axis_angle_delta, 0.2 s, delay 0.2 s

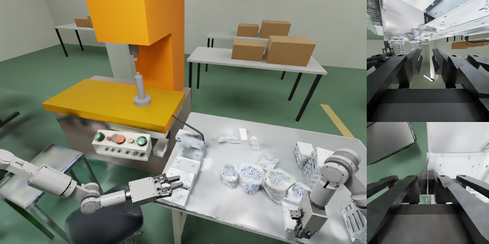R 373 -438 86, -6 -9 -99, 95 -32 -2, 2. L 550 25 153, 39 -91 -15, 92 38 6, 20. Base. Camera 101 0 828, 79 0 -61, 0 -100 0

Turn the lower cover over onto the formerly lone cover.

right position: 2.9 10.8 -0.4; rotation: 0.05 -0.55 0.83 10.0; gripper: 0.0
left position: 0.6 -0.9 1.0; rotation: 0.33 -0.89 -0.32 42.6; gripper: 2.2
